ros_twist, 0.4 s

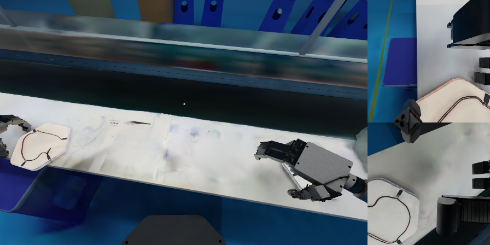R 384 -382 118, 3 7 -100, -95 -32 -5, 119, tips -62 -30 152, -99 -164 147, -75 -184 143, -6 -90 64. L 535 705 40, -30 16 -94, 92 32 -23, 124, tips -62 48 146, -91 186 128, -72 216 121, -11 105 32. Camera 244 -41 623, 56 -1 -83, -1 -100 1

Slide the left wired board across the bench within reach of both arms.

right_twist: {linear: {x: 0.003, y: 0.009, z: 0.012}, angular: {x: 0.02, y: -0.02, z: -0.03}}
right_gripper: {position: 0.124}
right_thumb: {thumb_x: 0.000, thumb_y: 0.003, thumb_z: 0.000}
right_index: {index_x: -0.003, index_y: -0.004, index_z: -0.001}
right_middle: {middle_x: -0.003, middle_y: -0.004, middle_z: -0.001}
right_ring: {ring_x: 0.000, ring_y: 0.000, ring_z: 0.000}
left_twist: {linear: {x: -0.082, y: -0.035, z: 0.001}, angular: {x: 0.01, y: 0.00, z: 0.16}}
left_gripper: {position: 0.124}
left_thumb: {thumb_x: 0.000, thumb_y: 0.000, thumb_z: 0.000}
left_index: {index_x: -0.006, index_y: 0.009, index_z: -0.003}
left_middle: {middle_x: 0.000, middle_y: 0.000, middle_z: 0.000}
left_ring: {ring_x: 0.000, ring_y: 0.000, ring_z: 0.000}
